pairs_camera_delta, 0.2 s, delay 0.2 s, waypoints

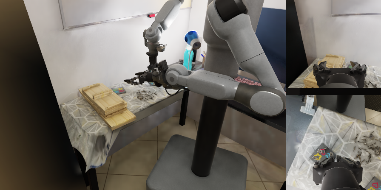R 71 -105 1421, 3 87 49, -52 44 -74, 10. L -65 -92 1081, -76 -5 65, 60 -43 67, 89. Camera 682, 0 -86 -51

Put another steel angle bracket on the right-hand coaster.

R: position x=-50 y=+57 z=-106 rotation rx=+1.1 ry=-8.3 rz=-0.7 grip=-1
